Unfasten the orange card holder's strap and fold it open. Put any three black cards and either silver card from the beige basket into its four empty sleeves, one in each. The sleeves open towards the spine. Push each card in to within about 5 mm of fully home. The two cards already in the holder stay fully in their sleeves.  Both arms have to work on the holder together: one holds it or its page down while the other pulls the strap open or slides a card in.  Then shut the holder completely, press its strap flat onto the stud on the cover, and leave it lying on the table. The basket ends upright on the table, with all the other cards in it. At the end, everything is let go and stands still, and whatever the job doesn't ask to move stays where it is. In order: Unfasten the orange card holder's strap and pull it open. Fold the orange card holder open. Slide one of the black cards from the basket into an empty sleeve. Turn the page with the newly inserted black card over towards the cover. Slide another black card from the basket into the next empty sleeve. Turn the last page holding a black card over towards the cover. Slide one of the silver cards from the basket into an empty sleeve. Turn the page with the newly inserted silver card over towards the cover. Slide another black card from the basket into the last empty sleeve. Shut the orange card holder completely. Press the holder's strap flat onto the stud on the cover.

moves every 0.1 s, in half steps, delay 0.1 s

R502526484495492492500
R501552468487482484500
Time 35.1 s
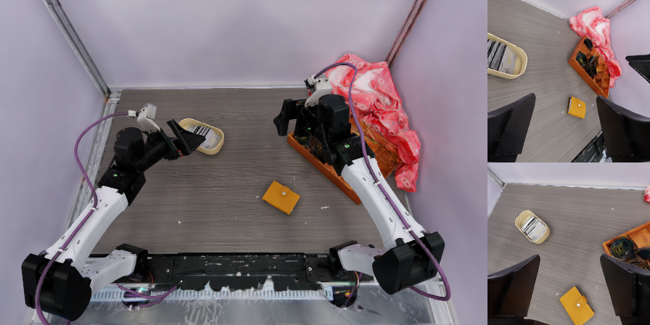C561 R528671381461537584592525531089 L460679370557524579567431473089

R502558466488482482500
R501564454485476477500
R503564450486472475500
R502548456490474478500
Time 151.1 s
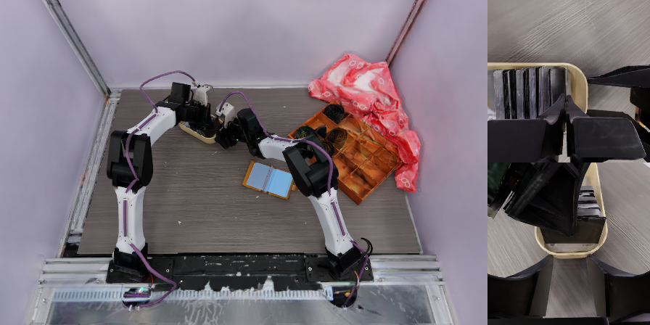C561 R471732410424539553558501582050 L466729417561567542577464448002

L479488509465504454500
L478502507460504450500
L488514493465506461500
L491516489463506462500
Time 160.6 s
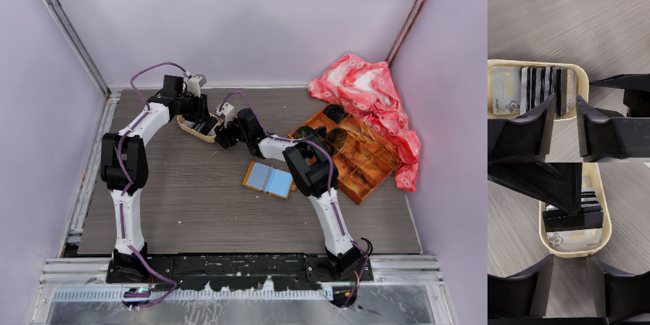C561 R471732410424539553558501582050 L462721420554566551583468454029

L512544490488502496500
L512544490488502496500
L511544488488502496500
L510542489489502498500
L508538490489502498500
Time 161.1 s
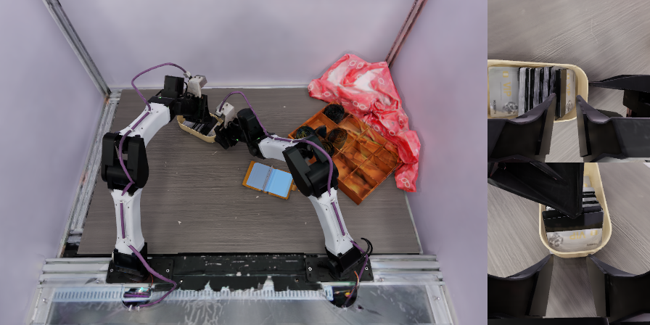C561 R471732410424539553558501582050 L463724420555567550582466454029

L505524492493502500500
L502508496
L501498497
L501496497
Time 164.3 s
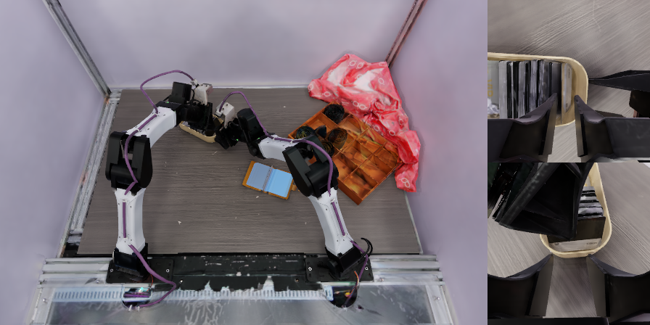C561 R471732410424539553558501582050 L465728417553570548583469454024

L499490506
hold
hold
hold
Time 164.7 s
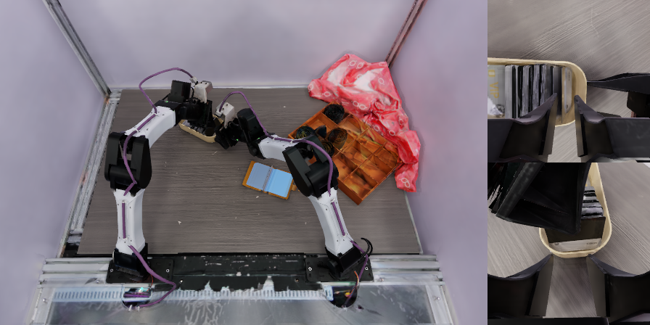C561 R471732410424539553558501582050 L465727418553569549583470453024

L501504502488502496493
L503508505477502494493
L506512506471504488490
L507540496461506485495
L505576471455508486493
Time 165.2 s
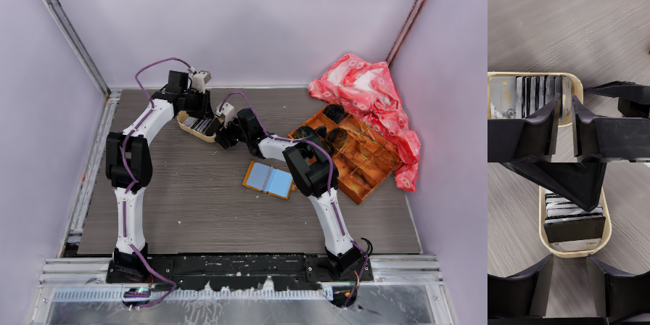C561 R471732410424539553558501582050 L465718424556566550582468452013

L507586460457506489500
L510572460466506491500
L511552469476504492500
L511544476480504494500
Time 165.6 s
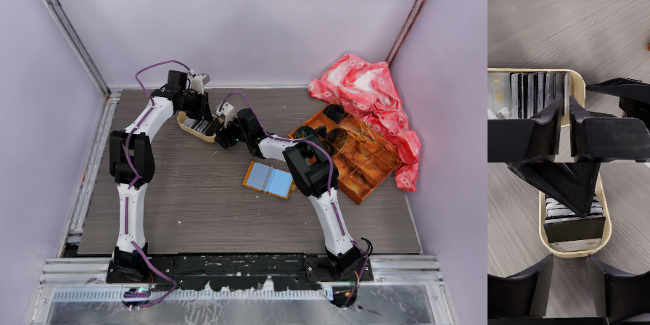C561 R471732410424539553558501582050 L465723421558569543580461454009

L509546477480502494500
L507546478481502496500
L507546478481502496500
L507544481483502496500
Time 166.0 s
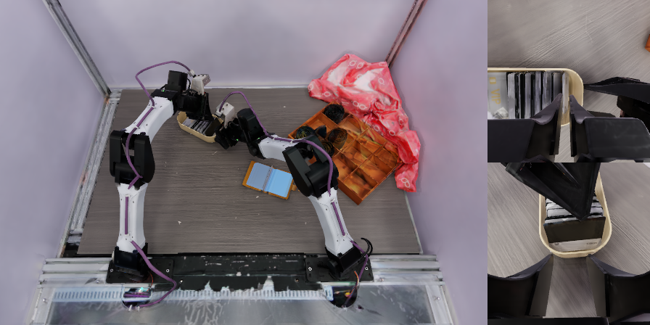C561 R471732410424539553558501582050 L466725420559570541579459455009

L505534485486502497500
L504520488492502498500
L502518489493502500500
L502516489494502502500
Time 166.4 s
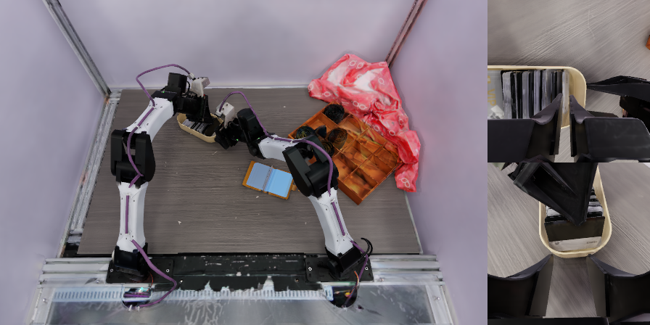C561 R471732410424539553558501582050 L465727420561570539579456457009

L502516489494502502500
L502516489494502502500
L502514489494502502500
L503514491
L502512492
L502512492
L502512492
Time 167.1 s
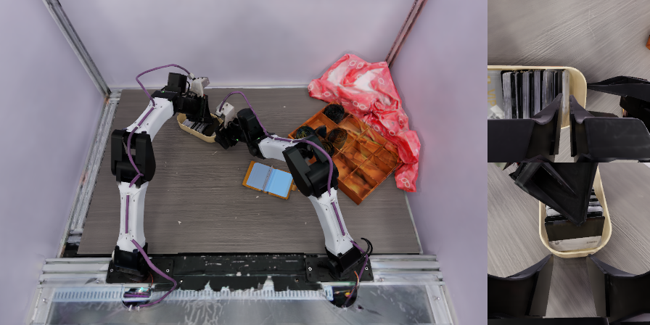C561 R471732410424539553558501582050 L465727420561570538579455457009

L502512492
L502512492
L502512492
L502512492
L502512492
L502512492
L502512492
L503514491
L505516490
L505518490
L507520488
L507520488
L507520488
L507520488
L507520488
L507520488
L507518488
L507520488
L507518488
L507518488
L507518488
L507520488
L507518488
L507518488
L505508492492502495500
L502496496488502489500
L502496496485500477500
L503496493482500469500
L505496492484498465500
L509494492485496467500
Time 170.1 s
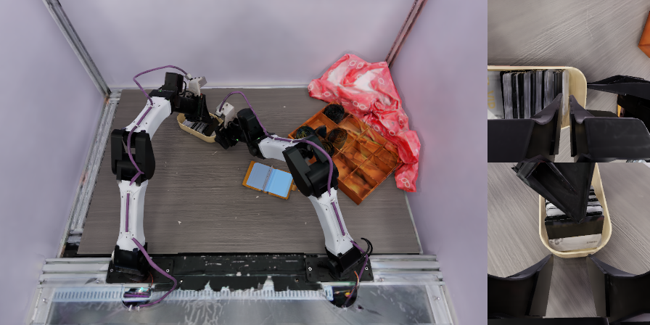C561 R471732410424539553558501582050 L464727420568565534573445460009

L509494492488498474500
L511494491492498484500
L511494491495500489500
L511494491497500492500
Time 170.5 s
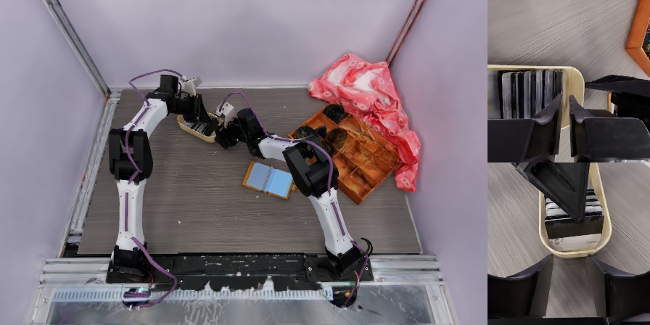C561 R471732410424539553558501582050 L464727421573560533569437464009

L511494491
L511496491
L511494491
L511494491
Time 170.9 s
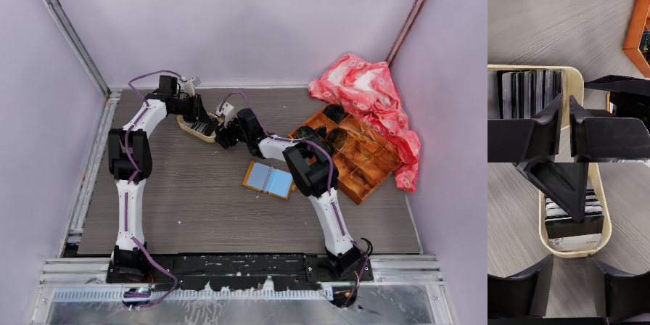C561 R471732410424539553558501582050 L464727421574559533568436464009

L511494491
L511494491
L511494491
L511494491
L511494491
L511492491500502500500
L512492490499502503500
L514490489500502504500
L514490489502502506500
L515490490502502506500
L514490489502502506500
L515490490502502506500
L514490489502502506500
L514490489502502506500
L514490489502502506500
L514490489502502506500
L514490489502502506500
L514490489502502506500
L514490489502502506500
L514490489502502506500
L514490489502502506500
L514490489502502506500
L515490490502502506500
L514490489502502506500
L514490489502502506500
L514490489502502506500
L514490489502502506500
L514490489502502506500
L517484486502502506500
L520480482502502506500
L521478481502502506500
L521478481502502506500
L518482484502502506500
L517486486502502506500
L516490487502502506500
L515492490502502506500
L515492490502502506500
L514492489502502506500
L514492489502502506500
L515492490502502506500
L515492490502502506500
L515492490502502506500
L515492490502502506500
L514492489502502506500
L515492490502502506500
L515492490502502506500
L515492490502502506500
L515492490502502506500
L515492490502502506500
L515490490502502506500
L514492489502502506500
L512482490502502506500
L510474489502502506500
L506466491502502506500
L503458493
L504460495503502505500
L502464503508500505500
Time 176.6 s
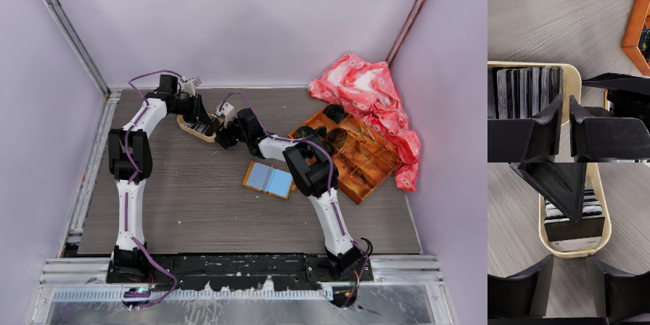C561 R471732410424539553558501582050 L465726418573561529568435467009

L500466512512500504500
L498466516514500503500
L496460524518498502500
L493452533524498501500
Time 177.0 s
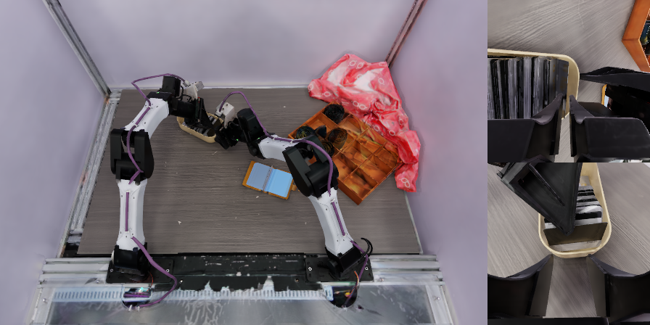C561 R471732410424539553558501582050 L466728415573563525568433470009

L493450533524498501500
L493450533524498501500
L494452530522498500500
L494456523517498501500
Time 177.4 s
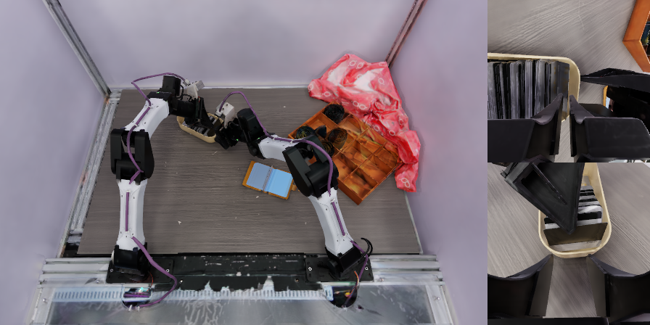C561 R471732410424539553558501582050 L466727417573563528568435467009

L495462515513498501500
L497472507507498500500
L499486503
hold
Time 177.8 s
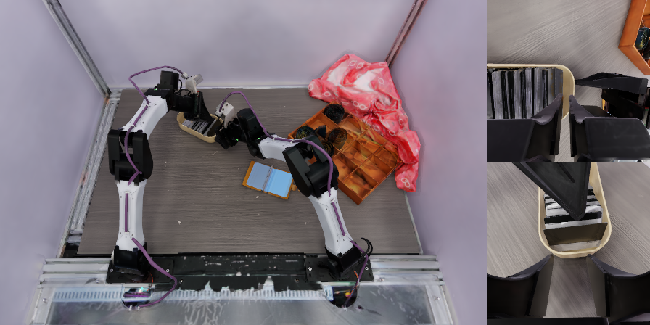C561 R471732410424539553558501582050 L466721419573560533569438462009

L500512496
L500514496
L500514496
L500512496
L500512496
L500512496
L500512496
L500512496
L500512496
R524484494499498498500 L500512496496500500508
R549470487498496497500 L500510496497500499508
R558466484497496495500 L500510496497500499506
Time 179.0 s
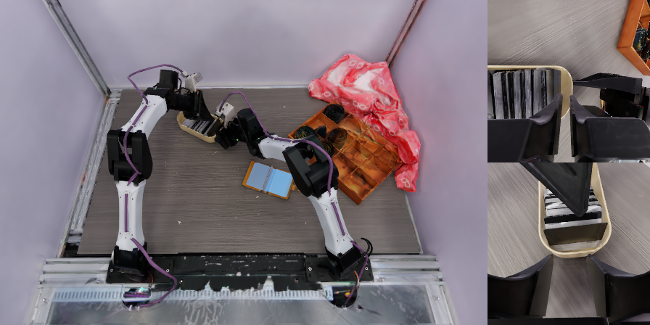C561 R471732409424539552557502582050 L466721419573560533569438462016

R573464469497494492460 L501510497501500509500
R581472459497494492460 L502510499506500520500
R573496450493494490461 L502508499508498523500
R571508440491492489488 L503502501512500530500
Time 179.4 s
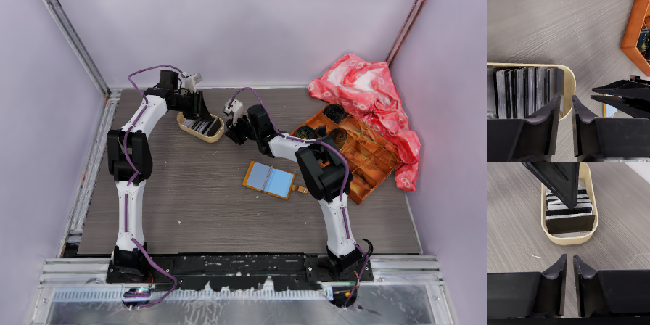C561 R481724405424539551556500583005 L464723420569564534573441464017

R568512437491492489495 L509496499516502532500
R564518437491492489500 L506490498517502530500
R568512437492492491500 L504480502521502532500
R570508435495492492500 L500472504523502535500
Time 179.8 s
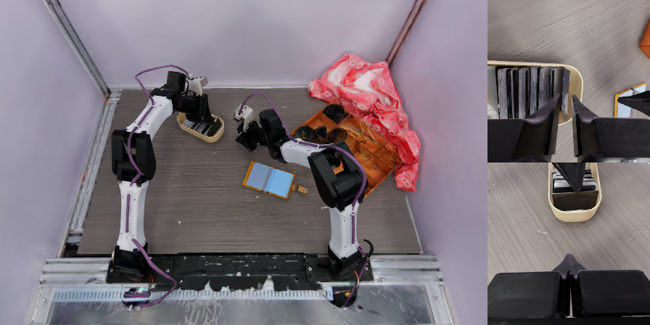C561 R489723397423542549554500584000 L466727419560572536579453462017

R565512439492492491500 L498468504522502531500
R567512435492492491500 L499464503520502523500
R566512433492492491500 L499464503518502512500
R562520434491492489500 L497466502514502507500
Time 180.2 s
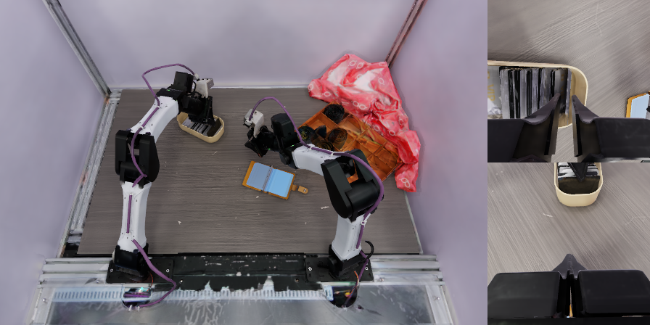C561 R498721389423543547552499586000 L466728419551577539584464460017

R567520430491492489500 L499470503512502504500
R569520429491492489500 L503468508514504503500
R565526431489492490500 L505466508516504502500
R571526433486492490500 L505466508514504500500
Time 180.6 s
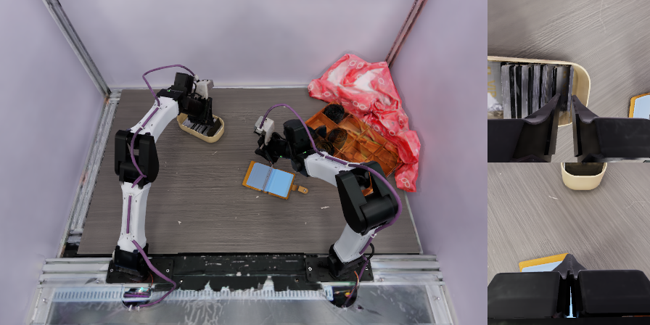C561 R507720381424546546550498586000 L465729418550578538585465460017

R575528435486490490500 L505466508514504500500
R568534437485490491500 L508460512514504500500
R576538437485490491500 L509462511514504500500
R578540437485488491500 L509466511514504500500
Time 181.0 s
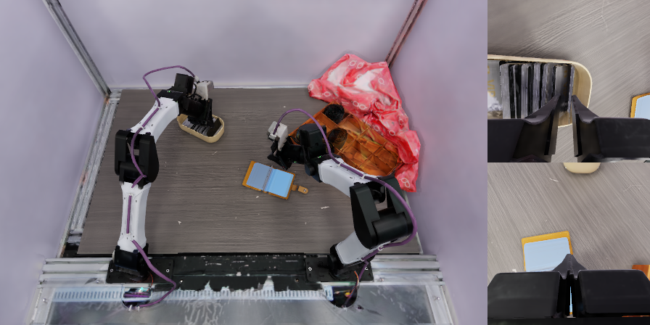C561 R517719376424548544549497587000 L465730418550578538585465460017

R572542442483488492500 L509470511514502500500
R576544441483488492500 L510474508514502500500
R568546439484486494500 L510480505512502500500
R565548439482486495500 L512480507512502500500
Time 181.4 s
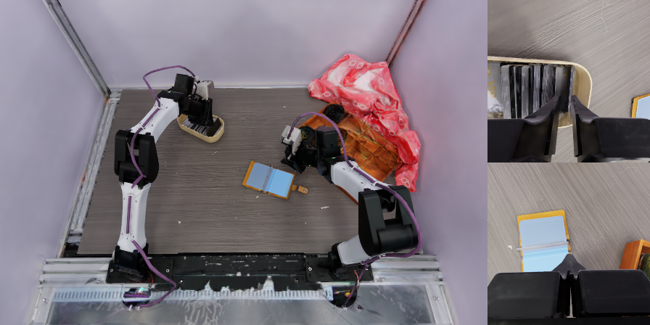C561 R529721373425551543548495588000 L465730418550578539585466460017

R548556442482486495500 L511478510512502500500
R528558448482486498500 L510478508512502500500
R514562452483486499500 L509480506512502500500
R512562456481490500500 L509480506509502499500
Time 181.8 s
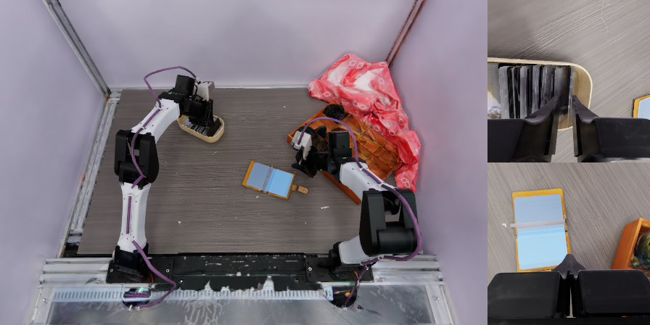C561 R536724370426553541544493589000 L465731418550577539585466459017

R512562459479492501500 L509478506509502499500
R510558460479494501500 L507478507509502499500
R507554462481494503500 L507478507509502499500
R504550462481494503500 L507480507509502499500
